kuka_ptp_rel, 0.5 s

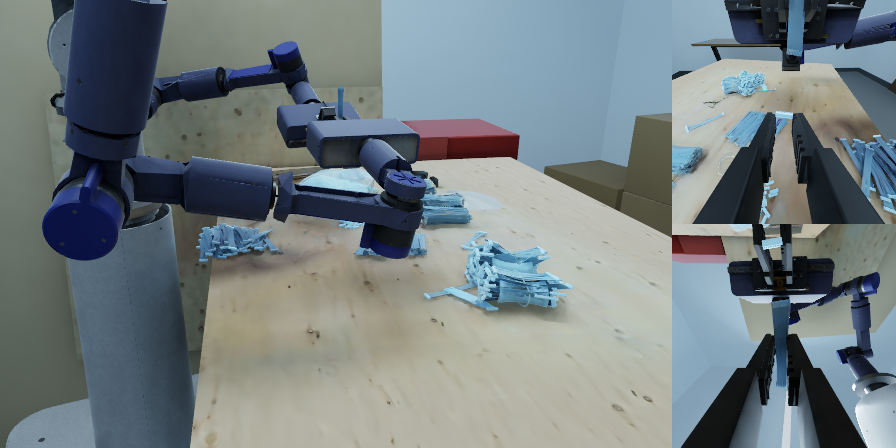R joints -104 104 100 -95 84 96 80, 364 -40 206, 12 99 11, -99 12 1, 8. L joints 67 85 -52 -84 -81 63 70, 375 14 145, -7 -94 -32, -100 8 -1, 12. Camera -4 -915 365, 36 87 -33, 93 -38 0

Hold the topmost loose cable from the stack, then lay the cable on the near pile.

R: PTP_REL {A1 1.60, A2 1.43, A3 0.06, A4 6.13, A5 5.08, A6 2.85, A7 -4.44}
R: GRIP(3.1)
L: PTP_REL {A1 1.27, A2 1.65, A3 -2.37, A4 1.19, A5 -4.98, A6 0.17, A7 5.14}
L: GRIP(7.7)
